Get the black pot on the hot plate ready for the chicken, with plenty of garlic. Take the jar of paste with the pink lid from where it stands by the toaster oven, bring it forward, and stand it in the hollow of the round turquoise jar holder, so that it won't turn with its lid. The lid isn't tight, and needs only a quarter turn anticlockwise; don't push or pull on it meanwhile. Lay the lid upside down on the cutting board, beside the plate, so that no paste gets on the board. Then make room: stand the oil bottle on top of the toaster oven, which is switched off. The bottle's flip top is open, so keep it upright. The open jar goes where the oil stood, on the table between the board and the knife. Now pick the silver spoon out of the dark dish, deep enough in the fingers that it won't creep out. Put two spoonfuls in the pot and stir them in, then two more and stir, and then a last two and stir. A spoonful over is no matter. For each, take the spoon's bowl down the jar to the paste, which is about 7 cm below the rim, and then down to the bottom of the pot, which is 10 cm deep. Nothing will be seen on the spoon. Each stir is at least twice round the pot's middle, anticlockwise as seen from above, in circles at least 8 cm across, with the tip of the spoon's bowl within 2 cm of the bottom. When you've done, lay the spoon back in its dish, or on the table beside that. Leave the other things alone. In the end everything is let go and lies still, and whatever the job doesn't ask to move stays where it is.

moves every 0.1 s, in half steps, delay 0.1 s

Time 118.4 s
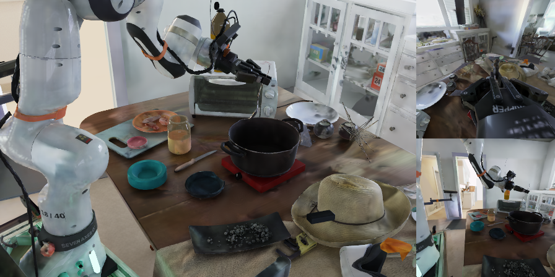C530 R550609522590531468466503406015e438531454

R510650498501494504490
R497644509
R499608510
R500578508
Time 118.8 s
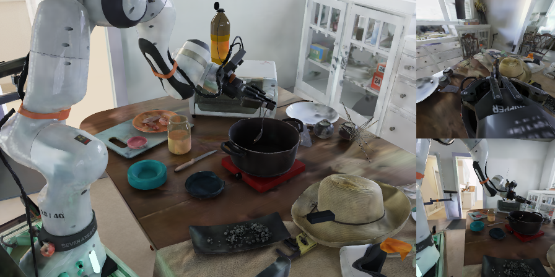C530 R551632521590532469467501406015e443536460

R502544510
R503522511
R494510506
R487504502
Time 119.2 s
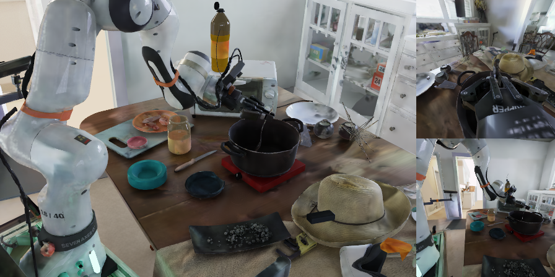C530 R551635520590531469467501406015e444538462

R478504479
R467504457
R484502427
R504496404
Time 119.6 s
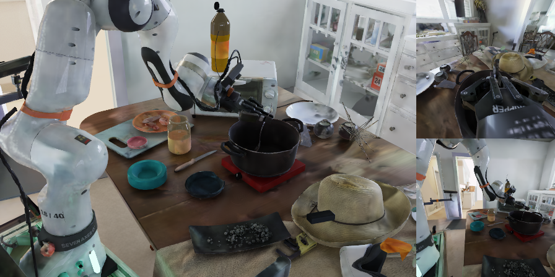C530 R549637517590531469467502406015e444537461

R541490406
R566492414504498504490
R587494447506498506490
R596498478504496504490
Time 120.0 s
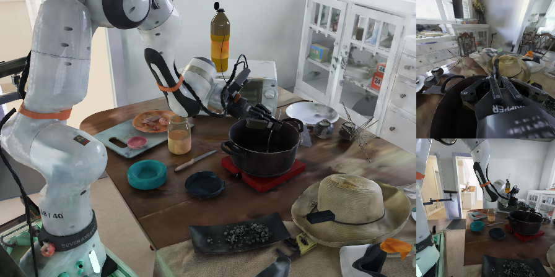C530 R560636504590531468466502406015e446535457

R594500526504496504490
R593504562501496504490
R573510598500496506490
R555518616500496506490
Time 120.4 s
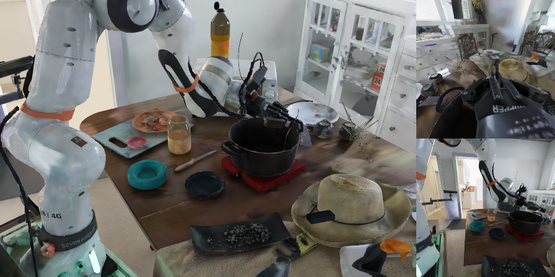C530 R570633508590530470467503406015e449538459

R519522621500498506490
R490520623500500506490
R453516604
R425510584
